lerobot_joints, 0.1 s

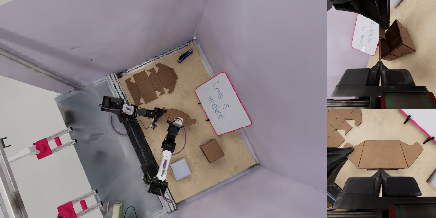R joints 46 96 66 -11 4 3, 318 14 125, 56 49 -67, 66 -75 -1, 0. L joints -37 82 6 68 -1 60, 294 125 109, 80 -58 -16, -41 -33 -85, 2. Camera 236 43 1490, 4 8 -100, 89 -45 0
{"right_j1.pos": 46.2, "right_j2.pos": 96.3, "right_j3.pos": 65.9, "right_j4.pos": -10.8, "right_j5.pos": 3.6, "right_j6.pos": 3.1, "right_grip.pos": 0, "left_j1.pos": -36.7, "left_j2.pos": 82.4, "left_j3.pos": 6.4, "left_j4.pos": 67.5, "left_j5.pos": -1.0, "left_j6.pos": 59.9, "left_grip.pos": 2}

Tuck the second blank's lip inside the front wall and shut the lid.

{"right_j1.pos": 46.1, "right_j2.pos": 92.3, "right_j3.pos": 62.9, "right_j4.pos": -10.4, "right_j5.pos": 4.1, "right_j6.pos": 3.4, "right_grip.pos": 0, "left_j1.pos": -36.7, "left_j2.pos": 82.4, "left_j3.pos": 6.4, "left_j4.pos": 67.5, "left_j5.pos": -1.0, "left_j6.pos": 59.9, "left_grip.pos": 0}
